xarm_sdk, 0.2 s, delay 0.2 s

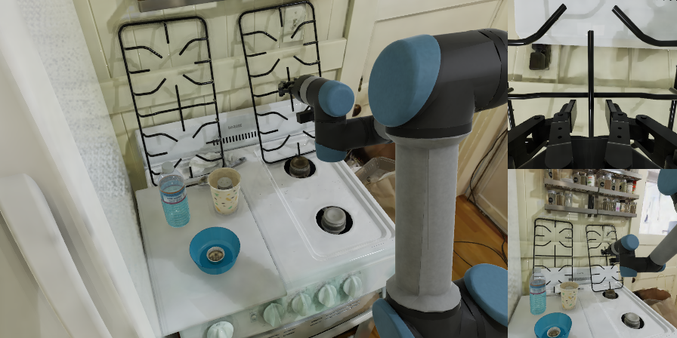R 720 -74 253, 90 -23 -37, 22 97 -5, 34. Camera -51 533 815, 62 -39 -68, -53 -85 0
arm.set_servo_cartesian([720.0, -74.3, 252.7, -171.6, 68.0, 174.9])
arm.set_gripper_position(341)

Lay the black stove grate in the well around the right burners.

arm.set_servo_cartesian([720.8, -73.6, 254.3, -171.6, 68.1, 174.8])
arm.set_gripper_position(1)
